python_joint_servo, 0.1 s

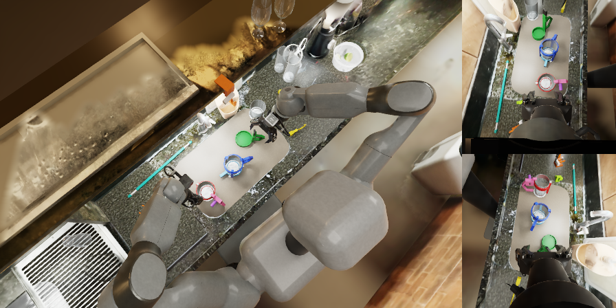R joints 96 42 -142 118 52 -10 -44, 389 -224 155, 11 26 -96, 97 18 16, 88. L joints -90 -66 136 -121 -90 19 28, 356 151 155, 4 -24 -97, -98 -19 1, 69. Camera 132 133 1272, 23 -18 -96, -62 -79 0
right.servo_j([1.676, 0.732, -2.474, 2.067, 0.904, -0.175, -0.775])
right.gripper.move(0.088)
left.servo_j([-1.566, -1.145, 2.375, -2.108, -1.568, 0.328, 0.485])
left.gripper.move(0.069)

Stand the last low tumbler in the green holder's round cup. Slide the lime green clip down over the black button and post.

right.servo_j([1.670, 0.745, -2.471, 2.056, 0.871, -0.153, -0.781])
right.gripper.move(0.089)
left.servo_j([-1.573, -1.132, 2.404, -2.092, -1.547, 0.323, 0.495])
left.gripper.move(0.070)
